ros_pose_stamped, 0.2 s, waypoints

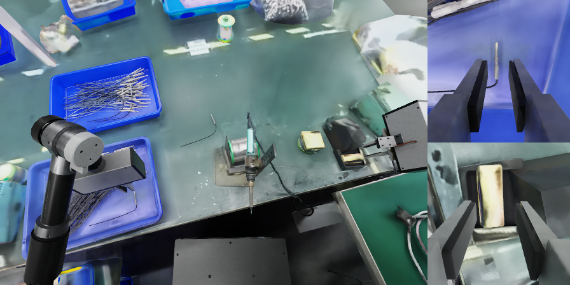R 455 -376 92, 10 17 -98, 99 3 10, 24. L 359 320 61, -13 -4 -99, 26 -96 0, 14. Camera 257 79 638, 39 -1 -92, -1 -100 0
right_pose: {position: {x: 0.4549, y: -0.3758, z: 0.0923}, orientation: {x: -0.692, y: -0.716, z: -0.094, w: 0.024}}
right_gripper: {position: 0.0245}
left_pose: {position: {x: 0.3594, y: 0.3201, z: 0.0606}, orientation: {x: 0.989, y: 0.133, z: -0.069, w: 0.011}}
left_gripper: {position: 0.0135}

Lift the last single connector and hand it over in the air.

right_pose: {position: {x: 0.4541, y: -0.3744, z: 0.0905}, orientation: {x: -0.691, y: -0.717, z: -0.092, w: 0.025}}
right_gripper: {position: 0.0241}
left_pose: {position: {x: 0.3574, y: 0.3208, z: 0.0506}, orientation: {x: 0.989, y: 0.131, z: -0.072, w: 0.010}}
left_gripper: {position: 0.0124}
